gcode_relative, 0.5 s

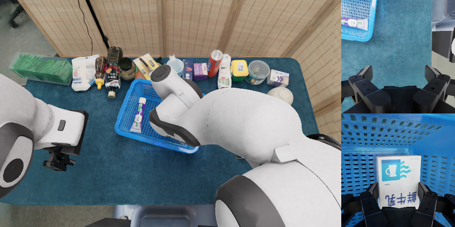R 538 -67 44, -5 -31 -95, -16 -94 32, 60. L 329 250 314, 0 1 -100, -100 0 0, 85. Camera 231 -21 843, 37 3 -93, 7 -100 0

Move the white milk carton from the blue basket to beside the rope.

T1 G91 G1 X3.3 Y1.0 Z85.2 A-0.2 B0.0 C0.1 S45.0
